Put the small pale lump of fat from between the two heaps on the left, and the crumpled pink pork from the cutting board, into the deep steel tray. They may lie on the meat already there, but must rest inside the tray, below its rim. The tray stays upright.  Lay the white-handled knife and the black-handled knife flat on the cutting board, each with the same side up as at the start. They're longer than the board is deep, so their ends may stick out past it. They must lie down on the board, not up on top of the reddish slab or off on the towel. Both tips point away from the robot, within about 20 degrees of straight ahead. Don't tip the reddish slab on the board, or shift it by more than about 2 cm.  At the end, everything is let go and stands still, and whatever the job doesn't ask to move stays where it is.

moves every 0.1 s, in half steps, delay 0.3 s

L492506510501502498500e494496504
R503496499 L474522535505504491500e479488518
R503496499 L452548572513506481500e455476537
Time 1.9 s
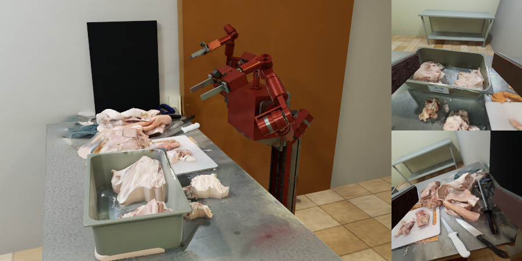C520 R492588822413538468480531593094e559608891 L500586594413536466463496593094e579602571

L435572606517506472500e436468558
L432596633519504465500e422464578
L437616654521502459500e416468597
L450634667520498456500e413474615
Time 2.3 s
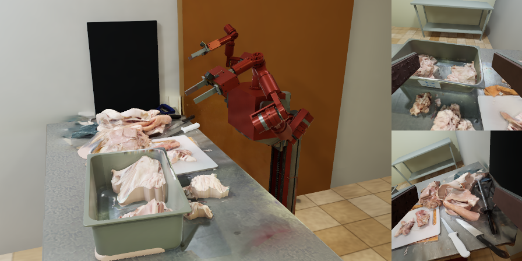C520 R492588822413538468480531593094e559608891 L493594605416546472465494594094e573599577

L469644672518490457500e416482629
L487648668513484458500e425490641
L505648660510480461500e436502645
L519640645508476467500e450512642
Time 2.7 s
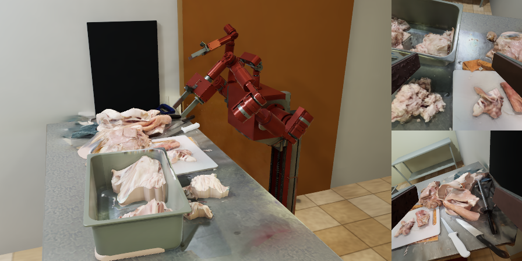C520 R492588822413538468480531593094e559608891 L480620638434573481461489592094e556593598

L529628625503476474500e464520632
L534610606501478479500e476524617
L532590586501480485500e488524598
L527564561502484490500e495520573
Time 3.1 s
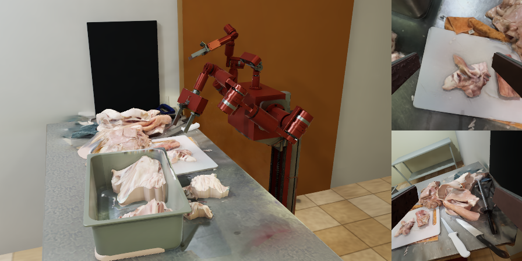C520 R492588822413538468480531593094e559608891 L481650670459589479445494583094e543593627

L517536534500492494500e498512542
L509512512e500504517
L502502501
hold
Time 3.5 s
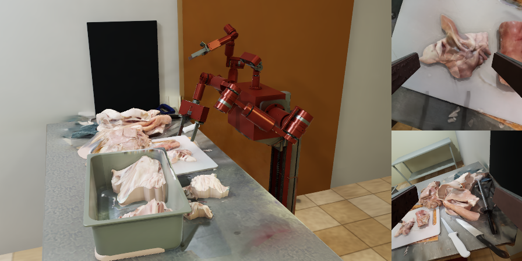C520 R492588822413538468480531593094e559608891 L487667687471593476434500575094e540597646

hold
hold
hold
hold
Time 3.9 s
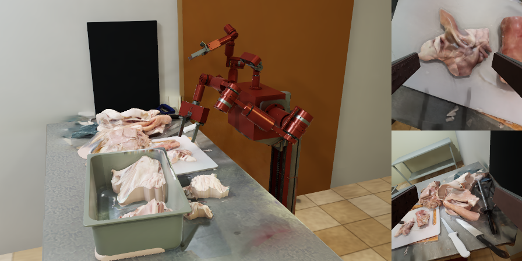C520 R492588822413538468480531593094e559608891 L488669688472593476434500575094e540599647

L485536488e491514490
L467608469e471552474
L470626466e469564469
L489568483e485534484
L499514497
hold
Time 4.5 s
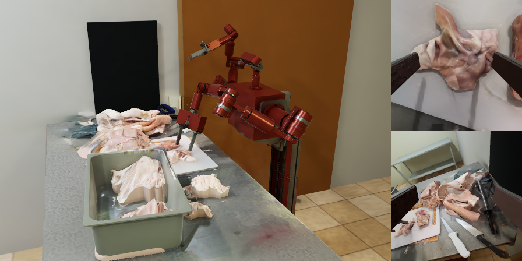C520 R492588822413538468480531593094e559608891 L484682684472593475434500575094e537603646

hold
hold
L500500500500500500460
L500500500499500502460
L500500500500500500460
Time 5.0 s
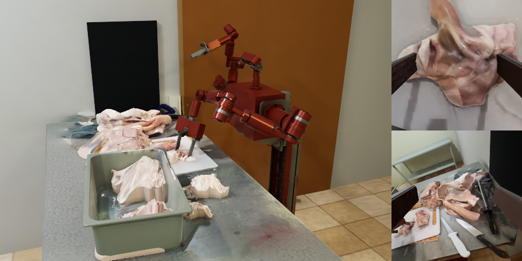C520 R492588822413538468480531593094e559608891 L483687683472593475434500575094e536606644

L500500500500500500460
L500500500500500500460
L500500500500502500466
L500502500500500500470
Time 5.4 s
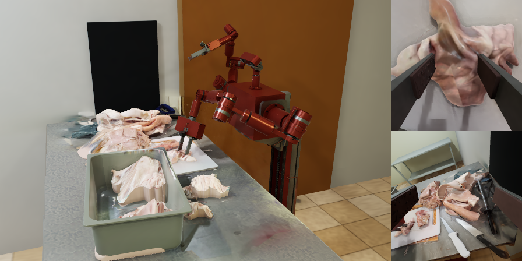C520 R492588822413538468480531593094e559608891 L483687683472593475434500575042e536606644

L500500500500500500471
L500500500500500500471
L500500500500500500471
L491490490e502494494
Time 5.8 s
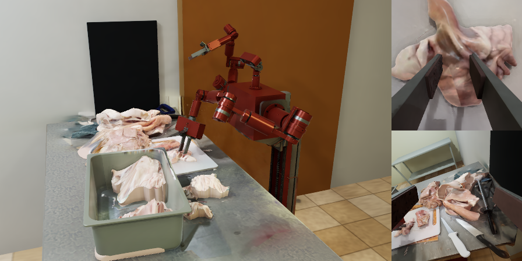C520 R492588822413538468480531593094e559608891 L483687683472593476434500575030e536606643

L462458463502496507490e506482479
L428416429504492512490e514464456
L405374393506490517490e523450438
L402338362508490524490e535438421
L409308335511488529490e549432412
L430290314512488532490e561434409
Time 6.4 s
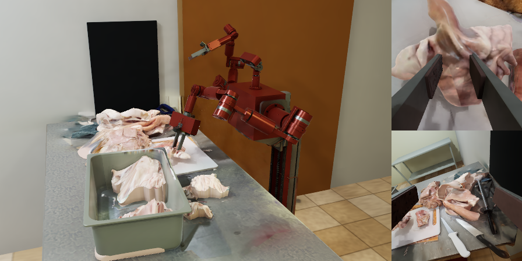C520 R492588822413538468480531593094e559608891 L472675673468592477432495573030e538601637

L457284303511490534490e569438410
L486292305508490535490e573448416
L511314319509490533490e571458428
L527346344507492528490e564468441
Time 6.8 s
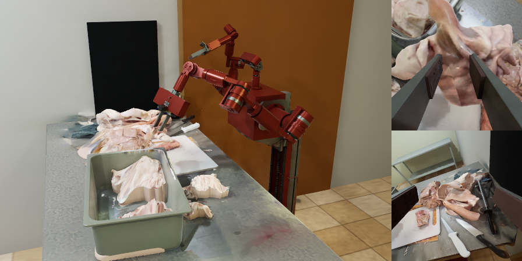C520 R492588822413538468480531593094e559608891 L456635637451585480430475567030e548588620

L531386381504494523490e552478457
L521432431503498514490e530488475
L509474476e511496493
L501494496
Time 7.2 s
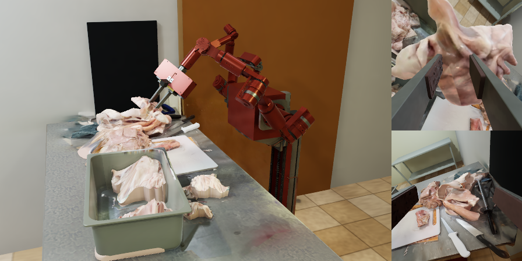C520 R492588822413538468480531593094e559608891 L458599600435573480433457561030e562580605

hold
hold
hold
hold
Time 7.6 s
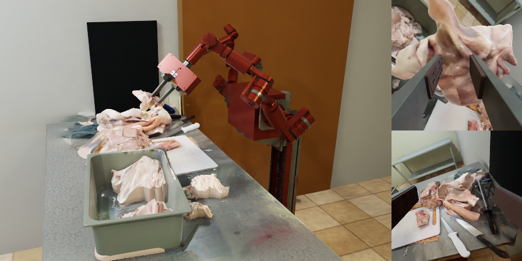C520 R492588822413538468480531593094e559608891 L460594594432571481435454560031e565579602

L491510490496500499490e494504500
L467540469490504498490e481520495
L437580441481508495490e465540485
L418618417471512492490e450560484
L412652402464516489490e446576478
L416678397457522484490e445590476
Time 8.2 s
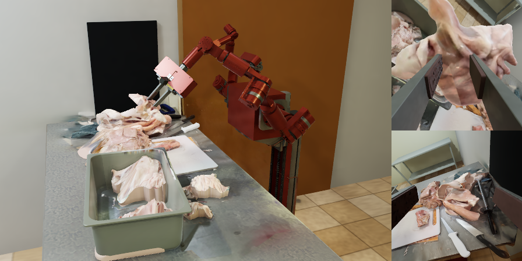C520 R492588822413538468480531593094e559608891 L455599591432570478436458565031e562582602

L428694399454526481490e448598479
L445698412454530479490e456600482
L463690427457530478490e465594485
L478670445463528480490e474584490
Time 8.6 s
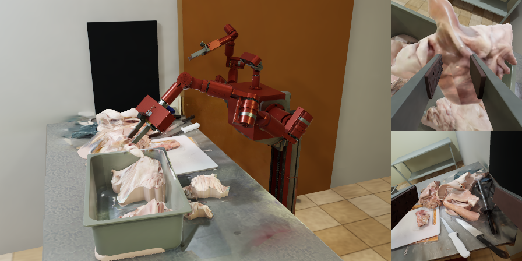C520 R492588822413538468480531593094e559608891 L437632570435568468445486582031e552598598

L488630464472524483490e483566494
L497578480483514489490e491542497
L501530492493504495490e496516499
L499504497
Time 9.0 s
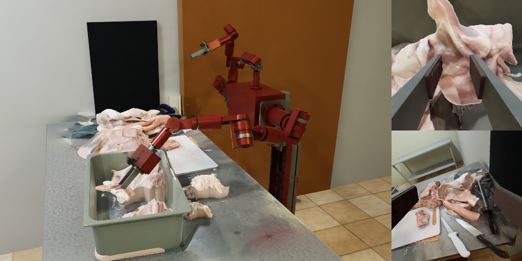C520 R492588822413538468480531593094e559608891 L430669556437567461464519591031e545616595

L500500500
hold
hold
hold
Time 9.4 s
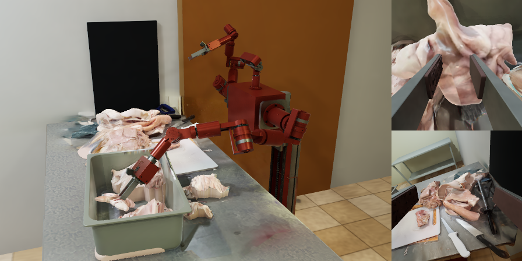C520 R492588822413538468480531593094e559608891 L430676553438568460469526591031e544620594

L500500500500500500517
L500500500500500500517
L500500500500500500512
hold
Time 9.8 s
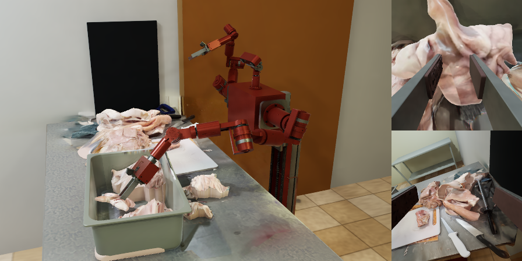C520 R492588822413538468480531593094e559608891 L430676554438568460469526591035e544620594

hold
hold
hold
L505496498503498499500e503494497
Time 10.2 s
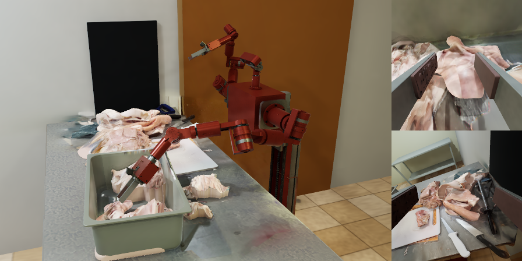C520 R492588822413538468480531593094e559608891 L430675553438567460469526591047e544620594

L523480496508494496500e508478496
L547462494512486491500e517456494
L569444498517482487500e524438494
L590434510523480485500e534426493
L606426524528480482500e543418494
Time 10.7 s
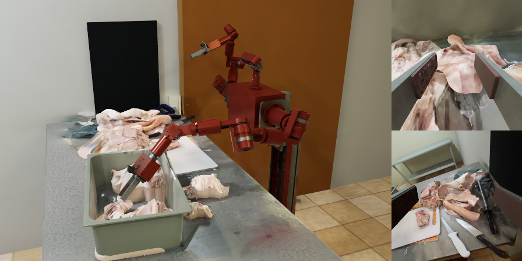C520 R492588822413538468480531593094e559608891 L434671554442571460465522591047e546614594

L620422540531484479500e548416498
L624420556532488478500e553420500
L626424568532492478500e554428503
L617430571529496479500e554436503
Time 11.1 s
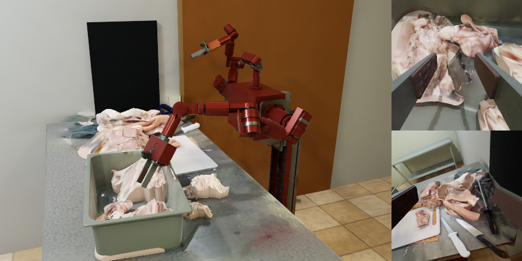C520 R492588822413538468480531593094e559608891 L457657558458585469455510589047e554599593

L603438563523498483500e548448503
L581452553517500487500e542462502
L550472531511502493500e525478501
L517490511e508492501
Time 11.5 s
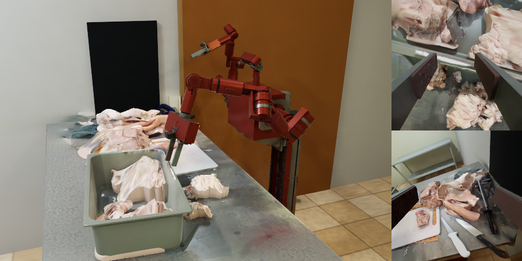C520 R492588822413538468480531593094e559608891 L479644571472595485452500588047e563587593

L504496501
hold
hold
hold
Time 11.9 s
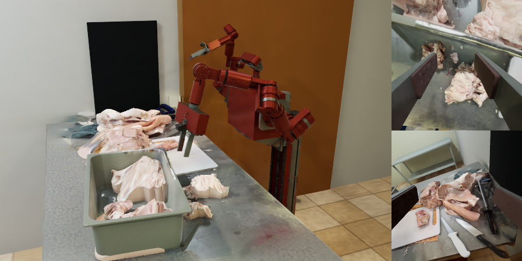C520 R492588822413538468480531593094e559608891 L488639576476597492452496588047e568583593

hold
L498546499503496492500e487514495
L504648501507488481500e472544479
L522724510510482472500e467568462
L531684514508486477500e475558470
L518582509503494491500e490526486
L502514501
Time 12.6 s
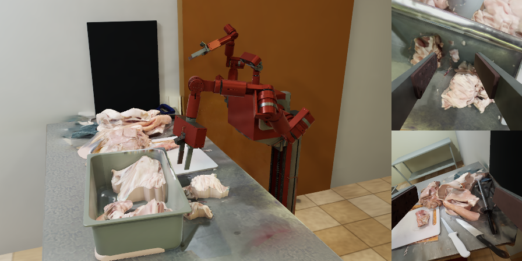C520 R492588822413538468480531593094e559608891 L490666577489599495445498583047e565588590

hold
hold
hold
hold
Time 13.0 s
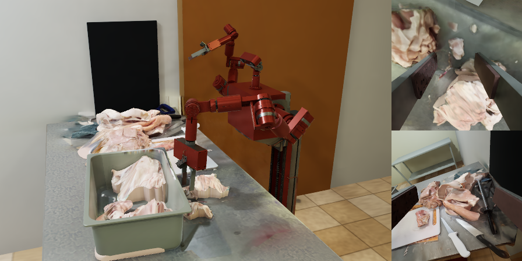C520 R492588822413538468480531593094e559608891 L492676578493600496443499582047e563594587

L497536497e491516495
L490604492e482544485
L494618493e479550482
L501562496e488528491
L501514498
L498502499
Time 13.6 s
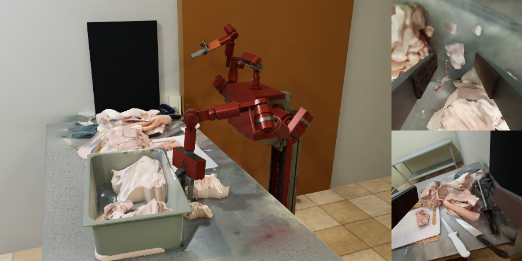C520 R492588822413538468480531593094e559608891 L491689577493600496443499582047e561598586

hold
hold
L498500499500500500469
L498500499500500500469
L500502500500500500484
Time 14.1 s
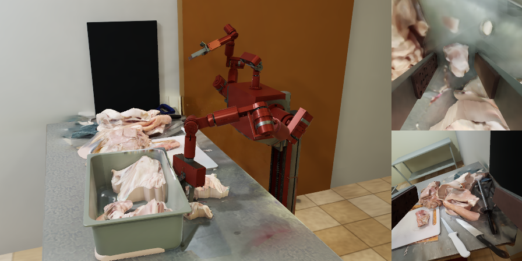C520 R492588822413538468480531593094e559608891 L491693577493600496442499582047e560600584

L499502502502500501487
L499500502502500501487
L499500502500500500487
L504452501507506505490e526486488
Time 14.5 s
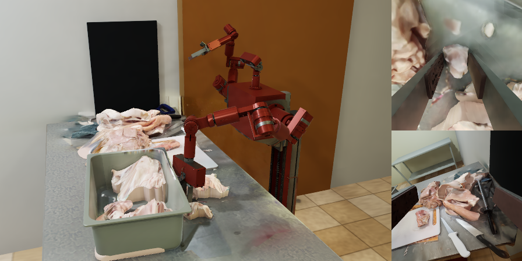C520 R492588822413538468480531593094e559608891 L490693576493600495442500582031e562600583

L519344505520518520490e588460458
L545266506527528536490e637452439
L549306505520526533490e620470452
L525414503509512516490e554490479
L504484499
hold
